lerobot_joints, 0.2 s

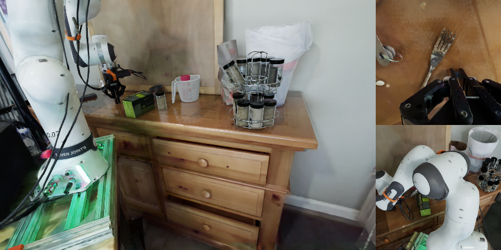R joints 24 16 49 -136 -21 145 -22, 128 486 19, -2 1 -100, -93 -38 2, 11. Camera 206 -599 347, 26 85 -46, 94 -34 -9
{"j1.pos": 24.2, "j2.pos": 16.4, "j3.pos": 49.1, "j4.pos": -136.4, "j5.pos": -21.0, "j6.pos": 145.5, "j7.pos": -22.1, "grip.pos": 12}

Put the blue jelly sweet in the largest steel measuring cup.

{"j1.pos": 18.3, "j2.pos": 9.3, "j3.pos": 51.8, "j4.pos": -132.6, "j5.pos": -14.5, "j6.pos": 140.4, "j7.pos": -30.8, "grip.pos": 0}
